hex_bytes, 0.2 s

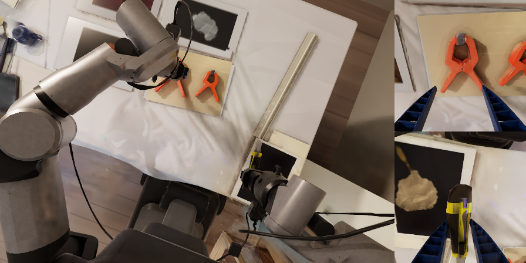R 192 675 -147, 0 100 1, -97 0 24, 35. L -93 671 179, 0 100 0, 97 0 -23, 77. Camera 762, 0 100 -1, 100 0 0

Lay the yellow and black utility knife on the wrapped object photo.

8A75EA86680D7FA994FFF8008008008008008003E6
